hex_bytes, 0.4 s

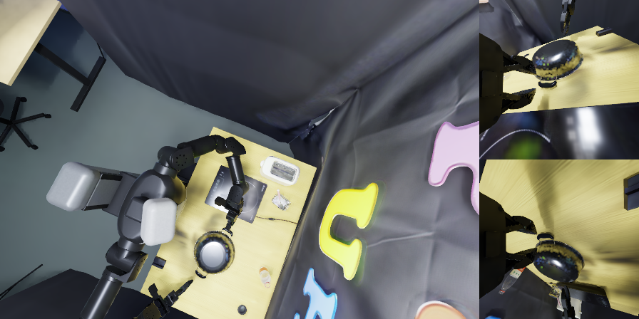R -303 1361 -564, 61 73 32, 44 -64 63, 37. L -59 1367 -234, -15 73 -66, 47 64 60, 38. Camera 1446, 0 99 15, 100 0 0

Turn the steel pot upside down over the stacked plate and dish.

7EE85B68481380A7FF8277D279E6888157FC809838
